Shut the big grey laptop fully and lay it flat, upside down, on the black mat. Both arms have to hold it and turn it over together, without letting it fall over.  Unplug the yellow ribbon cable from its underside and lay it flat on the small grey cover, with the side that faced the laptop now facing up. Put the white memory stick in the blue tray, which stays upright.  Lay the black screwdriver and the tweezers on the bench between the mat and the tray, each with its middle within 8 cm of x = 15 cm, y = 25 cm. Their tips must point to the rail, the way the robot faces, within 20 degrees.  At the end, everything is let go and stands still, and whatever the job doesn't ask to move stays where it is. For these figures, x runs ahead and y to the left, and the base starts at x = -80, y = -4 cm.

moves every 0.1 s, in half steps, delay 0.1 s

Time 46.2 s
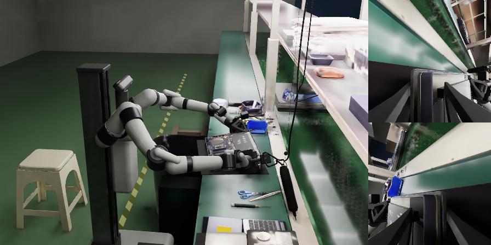C520 R585697659562530572514587452037e473670611 L584697737565531431487414450037e473665793

R505508505485500506490 L506506501511500505490
R505510507485500508490 L506510499511500507490e511510490
R503506506487500506490 L504506501511500505490e509508493
R503502508488500504490 L504504501508500503490
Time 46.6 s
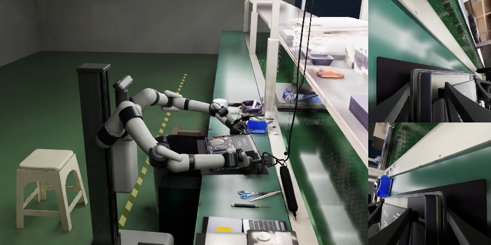C520 R585700659561536570509585448038e475669613 L585700738564537433492416446038e475666791

R503506508489498506490 L504506501509500505490
R503502508490498503490 L504504503508500503490
R503502508490498503490 L504500501506500503490
R503504508491498505490 L504504501507500505490
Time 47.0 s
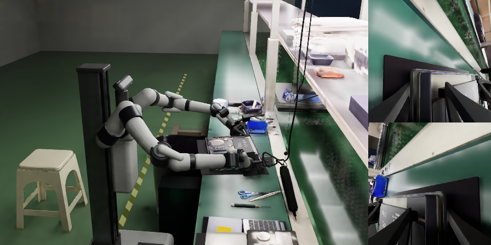C520 R585702659560540570506585447039e476668615 L585702738562541433495417445039e476667790

R501504508491498505490 L504502501506500503490
R501502506492500501490
R501502506492500501490
R501502508492498501490
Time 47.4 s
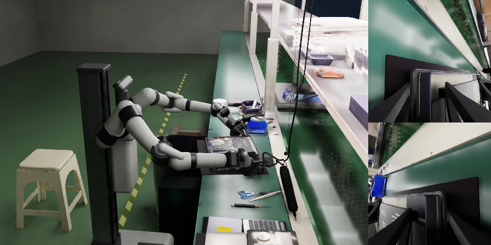C520 R585702659559541570505584446039e477667616 L585702738562542434497417444039e476666790

R501502506492498501490
R501502506492500501490
R501502506494500499490
R501502506494498499490
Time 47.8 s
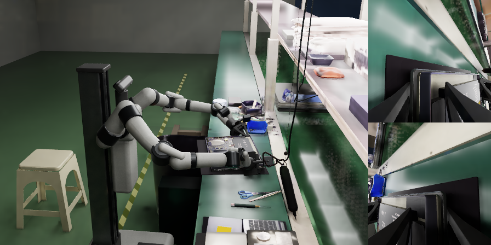C520 R585702659559542569504584446039e477667616 L585702738561543434497417444039e476666790

R499502508
R501502506
R501502506
R501502506
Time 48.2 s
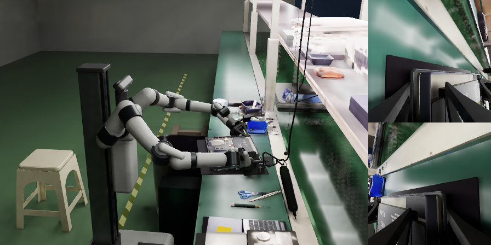C520 R586702659559542569504583445039e477667616 L585702738561543434497417444039e476666790

R501502506
R501502506
R501508504 L504506499
R503512504 L504512497
R504512499496502501490 L511510492504504499490
R508512497 L517510488
R509512493498504502490 L522510483502504500490
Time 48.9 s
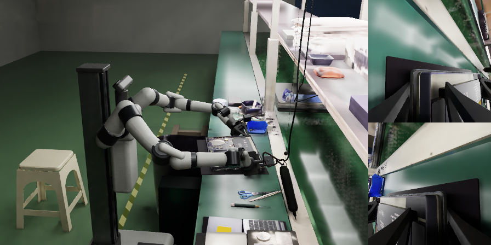C520 R586702659559542568505583444039e477667616 L586702738560544433496418443039e477667789

R500500500500500500490 L500500500500500500490 B500500500
R500500500 L500500500500500500490
R501504494 L496498499
R501504494 L494498501
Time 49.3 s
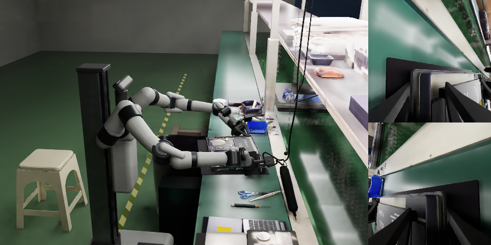C520 R586702659559543568505583444039e478667617 L586702738560544433497418443039e478667788

L496498499e497500504
L495496495
L497496494
R501502496 L501496492
R503502494 L503498492
R505502491500504500490 L505502493500504500490
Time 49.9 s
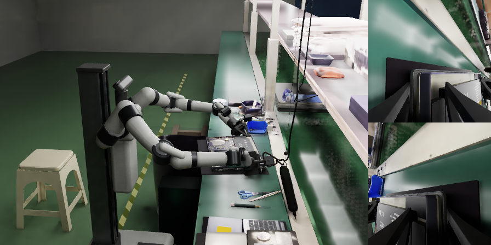C520 R586702659559543569505583444039e478667617 L586702738560544433496418443039e478667788

R507504489 L509502493
R508504487 L513500490
R508502487 L515500488500502498490
R509504489500506500490 L513502488
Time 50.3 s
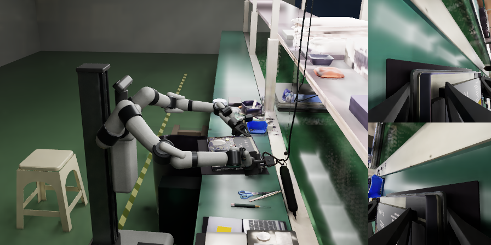C520 R587702659559543569505583444039e479667618 L587703738559544432496418443039e479667787

R509504489 L515502488500504498490
R510502487 L515502488
R500500500500500500490 L500500500500500500490
R500500500 L500500500
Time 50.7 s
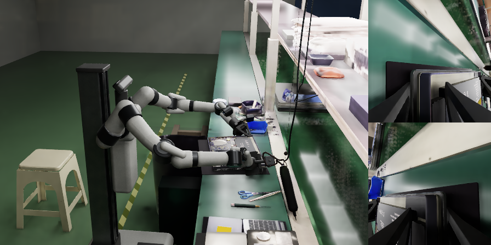C520 R588702658559543568504583444039e479666618 L588702738558544432495418443039e481668786

L496500499
R501500496 L499502496
L499502494
R500498484500500500514 L499500510500502502514
R501494474 L499498524
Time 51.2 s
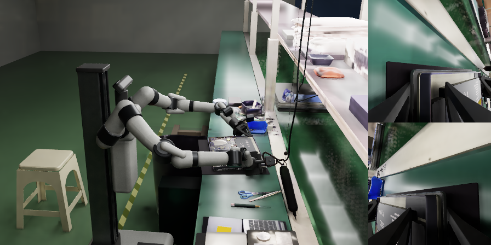C520 R588702658559543568505583444039e479666618 L588703738558544432495418443039e480667786

R497494460 L496492535
R495496446500506502493 L498492545500498500493
R471478447500506502491 L481472543500496498490
R450458456502506500495 L464450531498498498495
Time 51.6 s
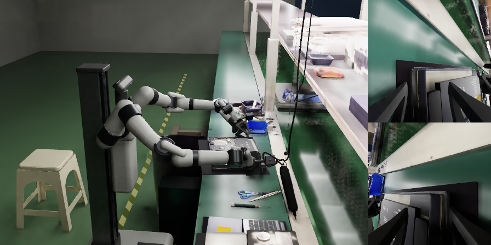C520 R585702654557545569504582443042e476664615 L586700743557545431495418443041e478663788

R432428474 L440432522
R429396493505502495500 L428426519
R440442492489492495500 L439460514512508498500
R460494487479482497500 L462460517521518489500e472434502
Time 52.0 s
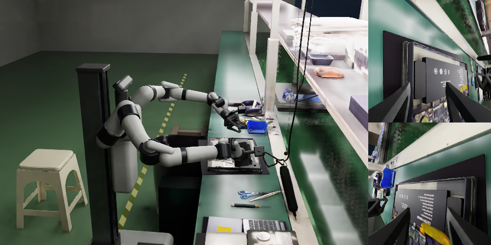C520 R572686653558544569508580441042e466660604 L572693744553548430495419441041e469651794

R467508496479474497500 L474462503522526485500e490464497
R468498504481472494500 L469490498521526491500
R473484508481474492500e500474502 L467502498521526493500
R471486510481474494500e500474502 L469496494521528493500
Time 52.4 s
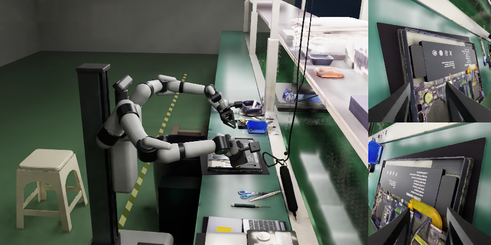C520 R565689652546556569522568430042e465656603 L566689744543556430476432431041e466643794

R469490510481472494500 L472492500521528493500
R467494512481470494500 L469490496521528491500
R468492514481470494500 L469492494519528491500
R468488516481470492500 L469494496521528493500
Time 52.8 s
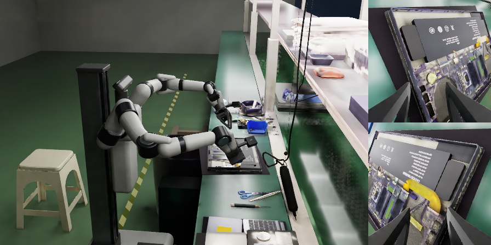C520 R559690653534566566539554426042e465653604 L559689744532566432458445427041e466642794

R466488519481470494500 L469494498521526493500
R464492515481472494500 L467494496521528493500
R465494513481472494500 L467496498521528493500
R459500513479470497500 L469496498521526493500
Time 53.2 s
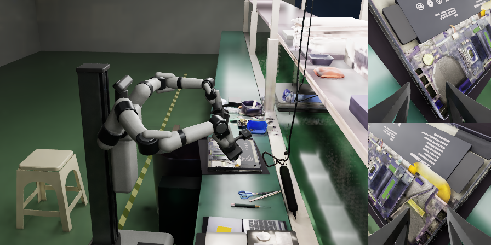C520 R553689657524575561558540429042e465649604 L552690743522576439442460429041e464640794

R460502505479472497500 L467496496521528493500
R461500509479472497500 L467496496521528493500
R463502509479472497500 L466500498521528493500
R461502511479472495500 L466502498521528493500
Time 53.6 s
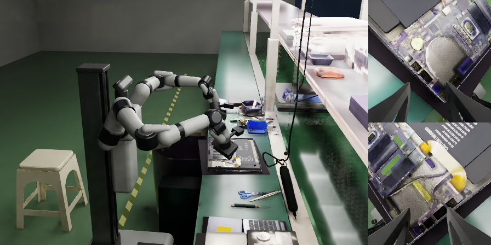C520 R546691658515585551572526436042e463644604 L546691743514585449426475437041e462637795

R461500509479472495500 L464506499522526495500
R461502509479472497500 L463506497522526495500
R463504509479472497500 L463504497521528493500
R461504511479472495500 L464506499521528493500
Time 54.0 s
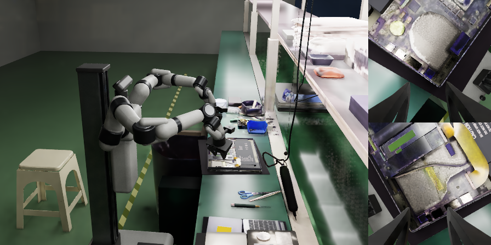C520 R539693660510592538585512449042e461639605 L538693742509592462414488450041e459635795

R459506511479472495500 L464508499522528495500
R459506511479472497500 L464508499522528495500
R459508509480472499500 L463508497522528495500
R459506509479472497500 L464508499522528495500
